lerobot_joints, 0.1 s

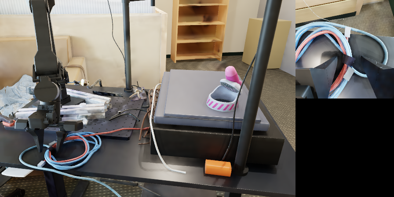R joints -43 88 21 0 9 19, 170 -193 16, 18 -37 -91, -89 -45 0, 49. Camera 720 -547 459, -46 78 -43, 86 50 0
{"j1.pos": -42.9, "j2.pos": 88.2, "j3.pos": 21.3, "j4.pos": 0.0, "j5.pos": 8.5, "j6.pos": 18.8, "grip.pos": 57}

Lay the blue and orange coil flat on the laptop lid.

{"j1.pos": -42.9, "j2.pos": 88.2, "j3.pos": 21.3, "j4.pos": 0.0, "j5.pos": 8.5, "j6.pos": 18.8, "grip.pos": 55}
